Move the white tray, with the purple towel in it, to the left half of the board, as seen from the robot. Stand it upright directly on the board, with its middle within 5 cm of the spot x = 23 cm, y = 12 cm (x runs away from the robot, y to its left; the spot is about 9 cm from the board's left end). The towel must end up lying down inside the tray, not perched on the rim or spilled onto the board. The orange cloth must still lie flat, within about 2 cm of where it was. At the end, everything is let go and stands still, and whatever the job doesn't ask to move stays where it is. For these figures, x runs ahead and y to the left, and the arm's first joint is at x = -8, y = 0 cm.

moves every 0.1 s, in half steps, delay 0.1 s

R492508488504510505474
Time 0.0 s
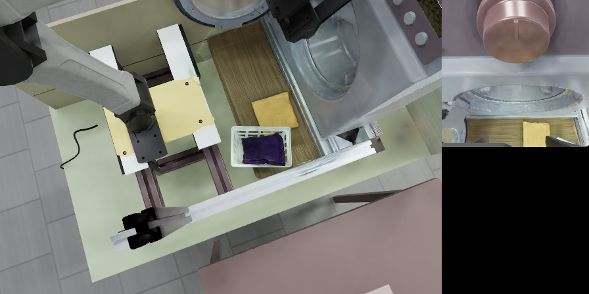C578 R536604327568569525533501406074

R486516478509520508474
R469536455519542515488
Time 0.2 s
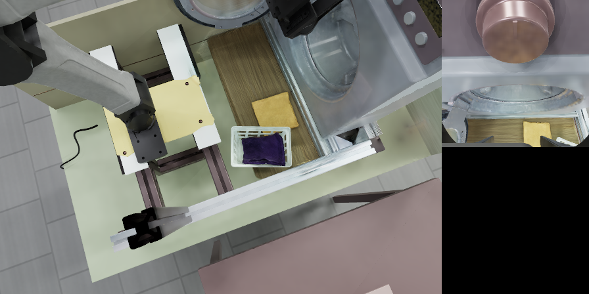C578 R535603327569568525532502405049

R453560432527560524508
R444584418530574535500
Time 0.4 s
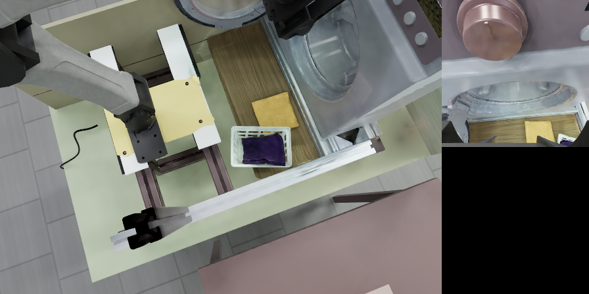C578 R534603324570568522523508403049

R440592417533578538500
R439592421536580538500
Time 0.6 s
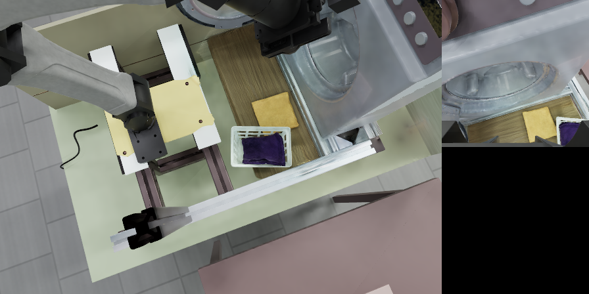C578 R530608317569571515503517402046

R437590422537580536500
R437590428537580536500
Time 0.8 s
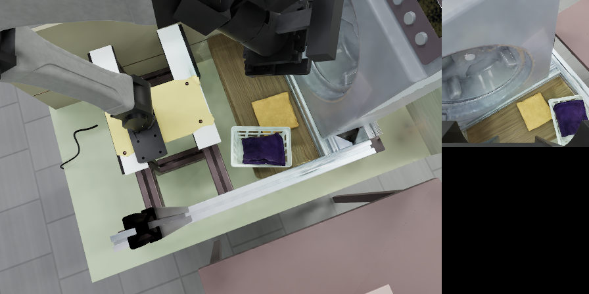C578 R526613310565575507481525405046

R435592432539580538500
R435594438540578537500
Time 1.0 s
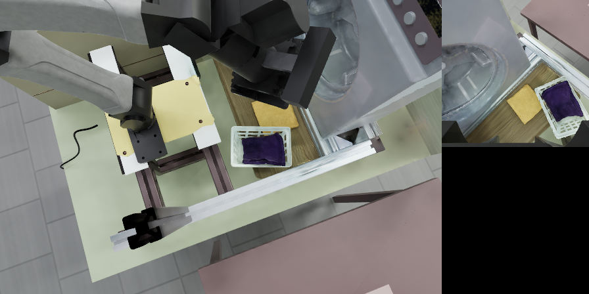C578 R522619303560580499459530414046

R437592441542576535500
R436594445543576534500
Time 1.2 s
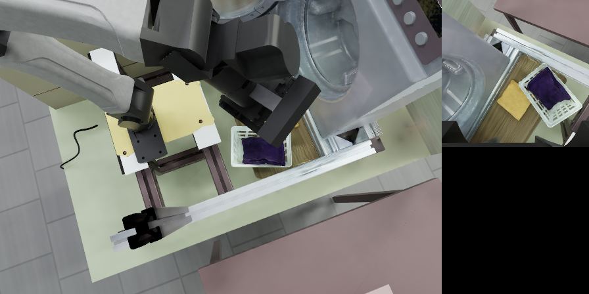C578 R518625296553584494439534429046

R437596449543574534500
R436604458544574536500
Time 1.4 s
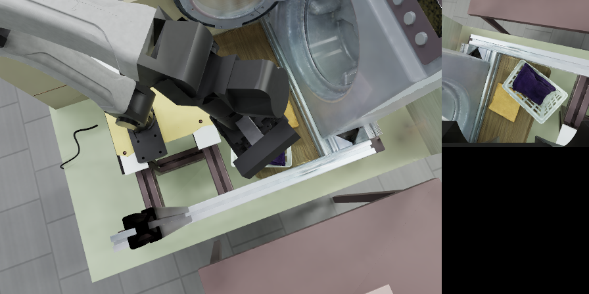C578 R515630289547588491423536447046

R439608463546574537500
R448604474540564531500
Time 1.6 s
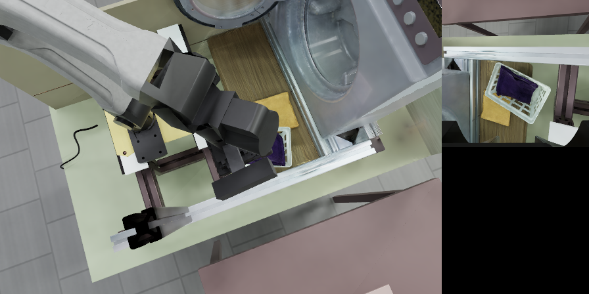C578 R510637284537592492411533468046

R460598482535556525500
R467580499526536517500
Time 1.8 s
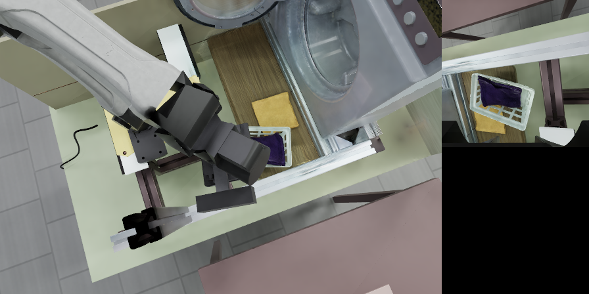C578 R508642281531595493406530483046

R471564509519520513500
R476544515514508509500
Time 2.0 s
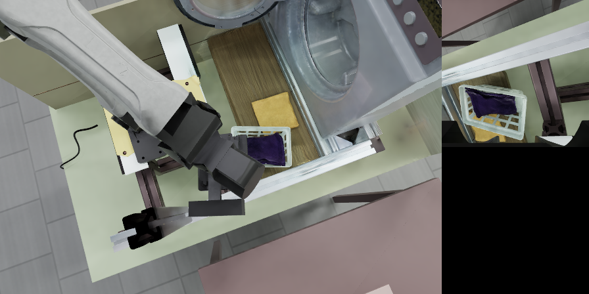C578 R507649279527596496404527497046

R478532517511504509500
R478526517511502509500
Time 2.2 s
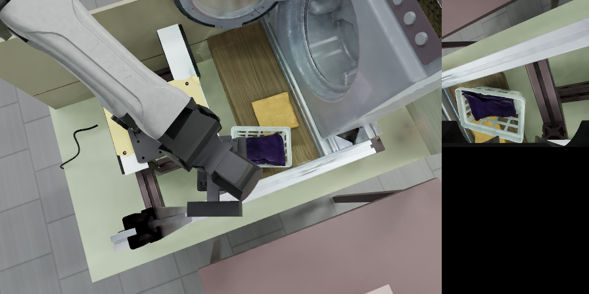C578 R507650279527596496404527499046

R478526517511502509500
R478526517509502511500
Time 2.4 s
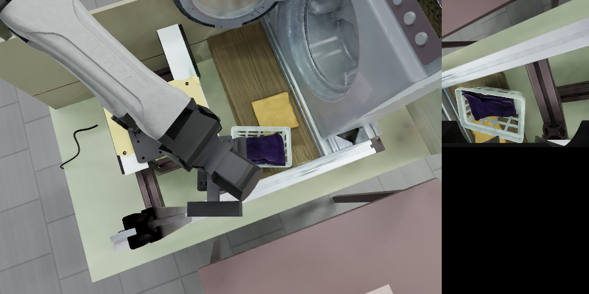C578 R507650279527596496404527499046

R478526517508502509500
R482520513507502508500
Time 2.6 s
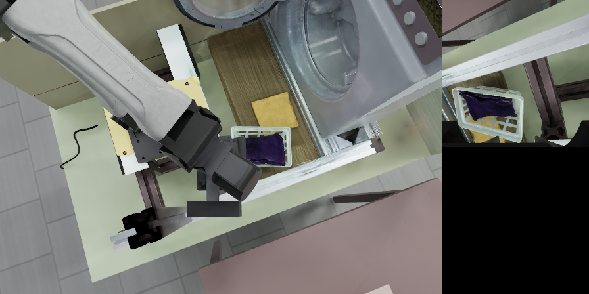C578 R506651279526597498403526499046

R490512506504502505500
R497504503
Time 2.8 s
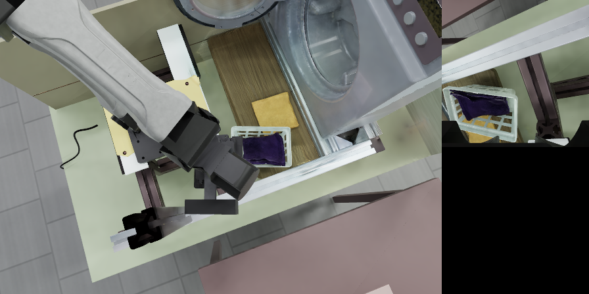C578 R504653281524597499403524500046

hold
hold
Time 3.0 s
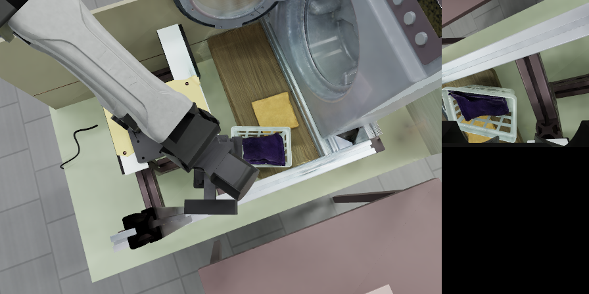C578 R504653281523597500403523501046

hold
R501512502
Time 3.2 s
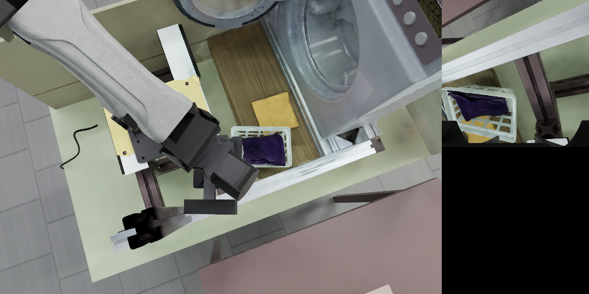C578 R504653281523597500403523501046

R503524500
R507544502501498502500
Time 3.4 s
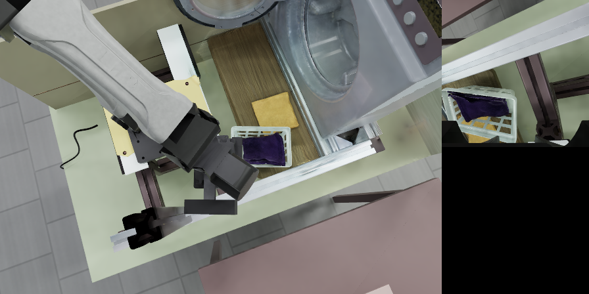C578 R505654280524597499403524501046

R511556504
R511556506
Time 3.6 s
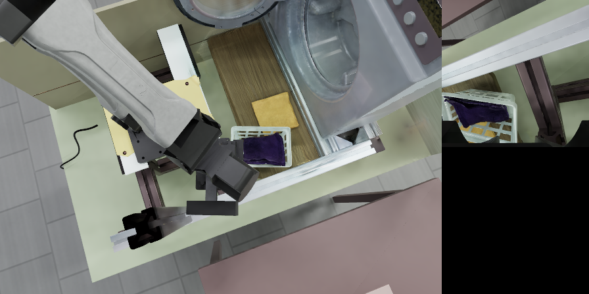C578 R506658280524597499403524501046

R511548509
R509532508
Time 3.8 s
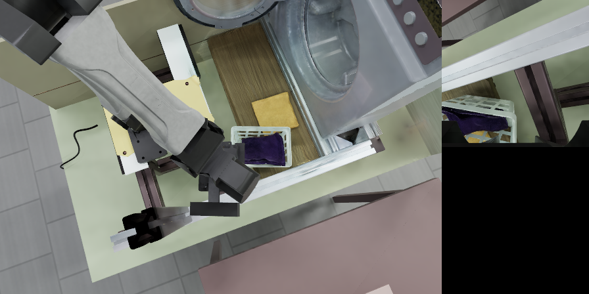C578 R507663280524597499403524502046

R508522506
R505512506
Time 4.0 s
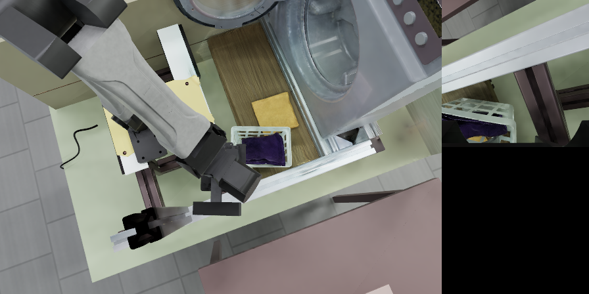C578 R507666280523597500403523502046

R502506506
R501502504
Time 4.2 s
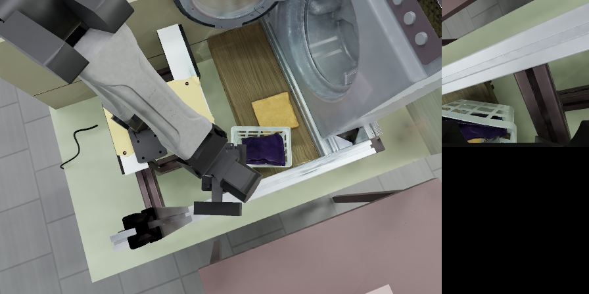C578 R507667280523597500403523502046

R503500503
R503500503
R503500503
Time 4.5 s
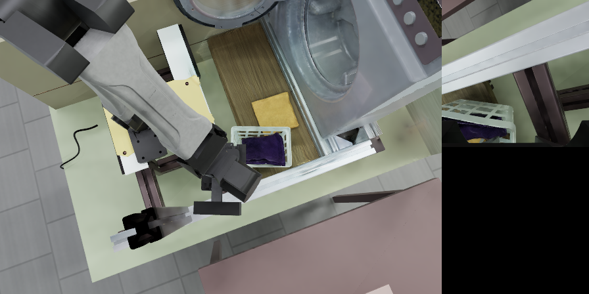C578 R507667280523597500403523502046

hold
hold
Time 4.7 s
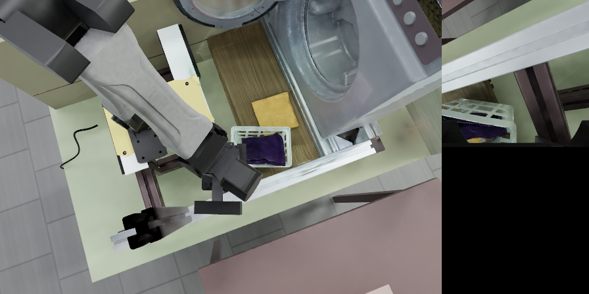C578 R508667280523597500403523502046

hold
hold
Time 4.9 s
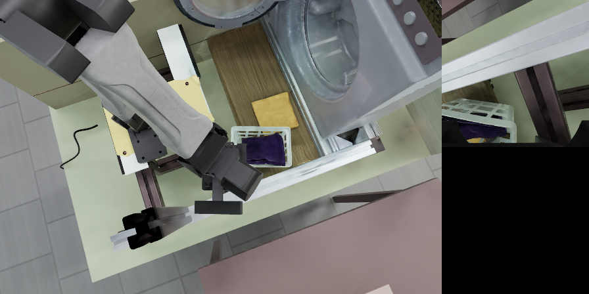C578 R508667280523597500403523501046

hold
hold
R501500502500498500460
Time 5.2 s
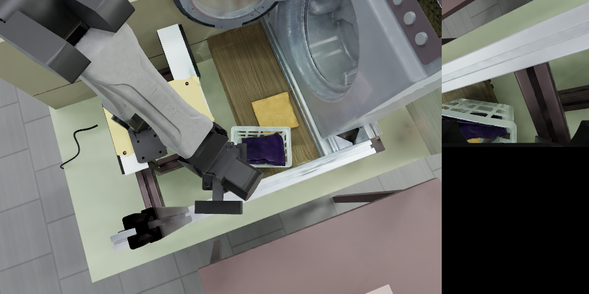C578 R508667280523597500403523501046

R501500502500498500460
R502498499500498500468
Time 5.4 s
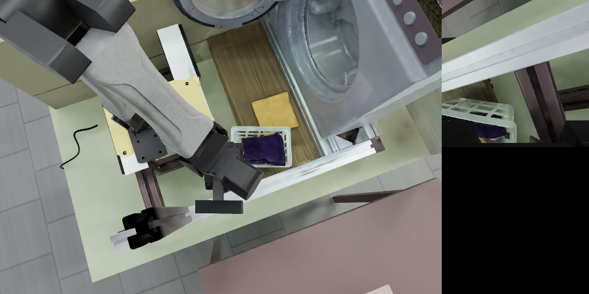C578 R508667281523597500403523500021

R502498499499500498490
R500498497499500498495
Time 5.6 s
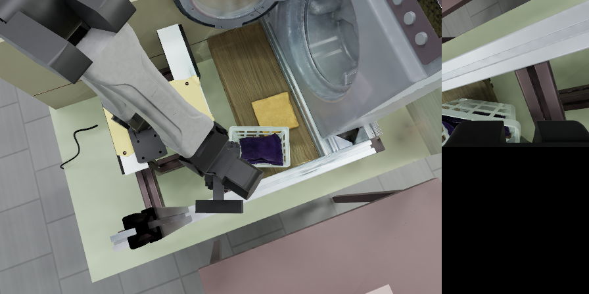C578 R508667281523597500403523500005

R500498497499500498495
R500498497499500498495
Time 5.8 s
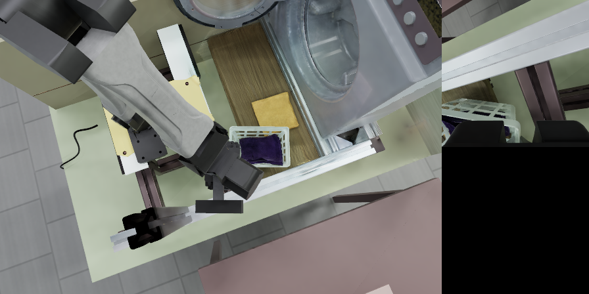C578 R508667281523597500403523500005

R506490489496500495495
R511482482495500491495
R517476483492498488495
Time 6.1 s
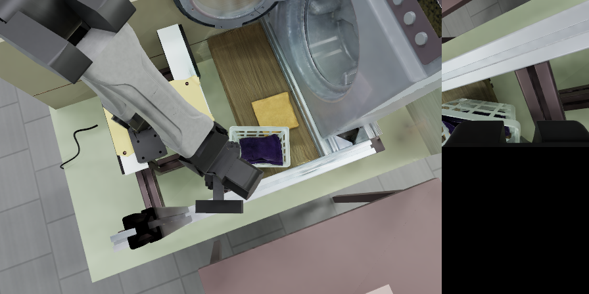C578 R508667281523597500403523500005

R520468483490498485495
R521460490494500490495
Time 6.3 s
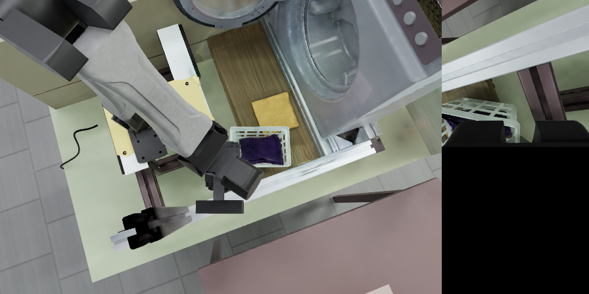C578 R508666280525597499403525499005

R518454500497500497495
R520460504503502503496
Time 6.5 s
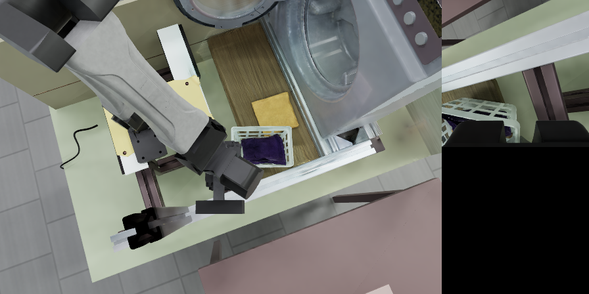C578 R508664280525597499403525499005

R534462499501502502496
R533470492
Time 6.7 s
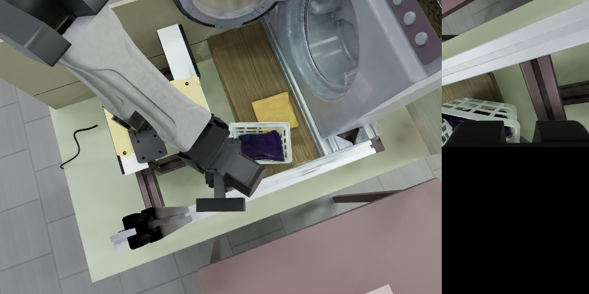C578 R508662282523597501403523499005

R525480492
R513490494
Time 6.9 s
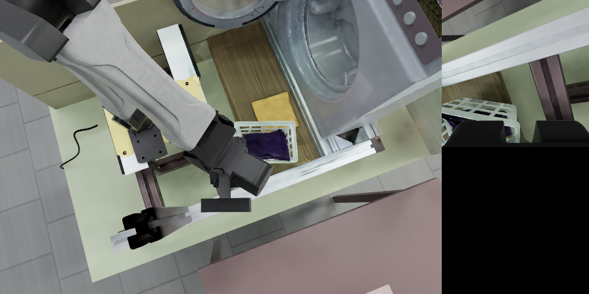C578 R510660282523597501403523499005

R510492494
R510492494
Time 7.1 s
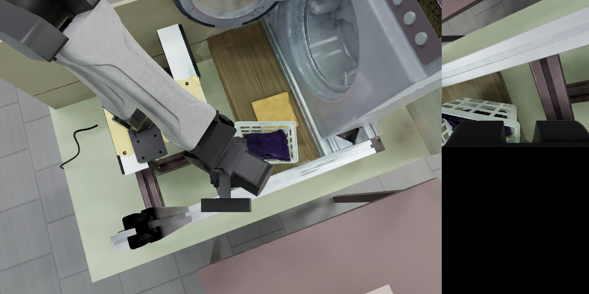C578 R511660282523597501403523499005

R510492494
R510492494
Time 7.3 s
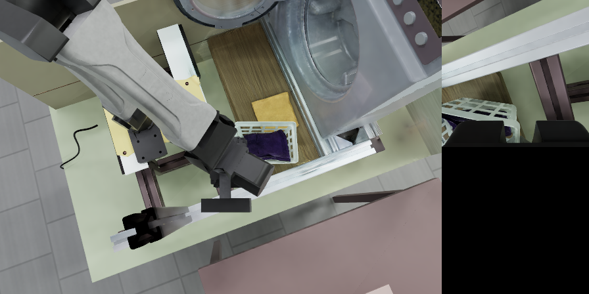C578 R511660281523597500403523500005

R507494496
R504498499
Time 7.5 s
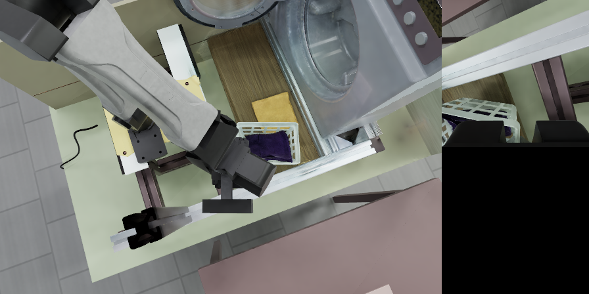C578 R512659281523597500403523500005

hold
hold
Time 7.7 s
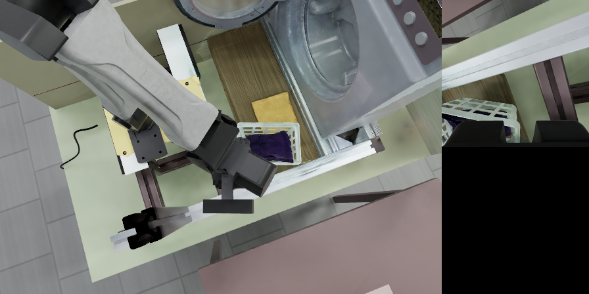C578 R512659281524597500403524500005

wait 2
R511500506
R522500513
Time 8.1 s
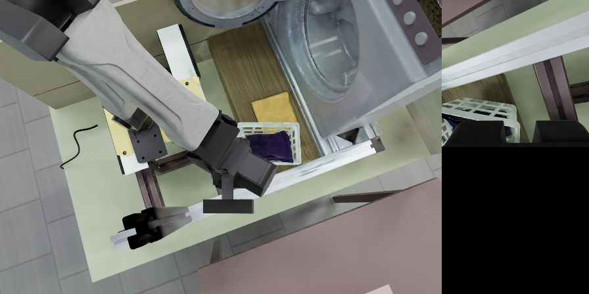C578 R512659281523597500403523500005

R534500539500496500496
R541498562500494500496
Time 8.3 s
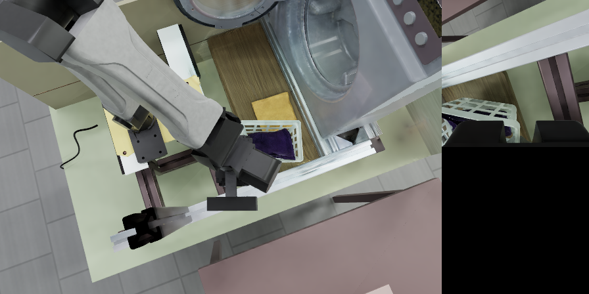C578 R513659282523597500403523499005

R525498592502488499496
R506498609500484497496
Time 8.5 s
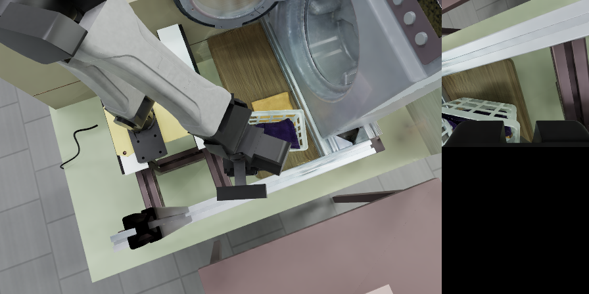C578 R517659290522598501403522493005

R480500616500482497496
R458502619500482497496
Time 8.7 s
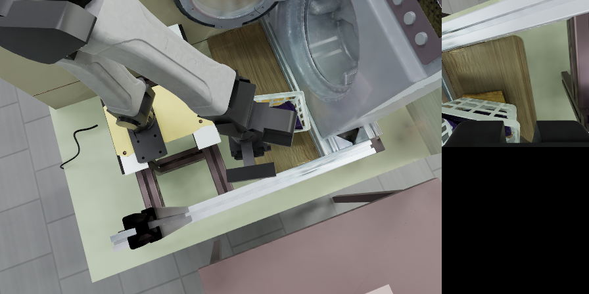C578 R518659300522597503404522485005

R448510617500484500496
R447514616500484500496
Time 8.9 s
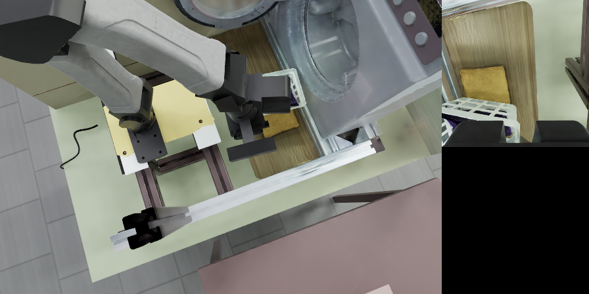C578 R515658311522597506406523477005

R454522602500488500496
R461526590500492500496
